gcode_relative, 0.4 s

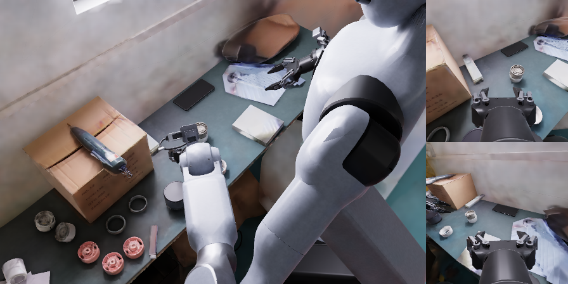R 297 -334 189, 79 20 -58, 24 -97 -1, 90. L 444 -7 112, 47 -60 -65, -77 -64 3, 69. Camera 36 691 1018, 28 -62 -74, -91 -41 0

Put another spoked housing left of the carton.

T2 G91 G1 X-2.2 Y-47.2 Z2.1 A-0.4 B-0.3 C-0.9 S69.9
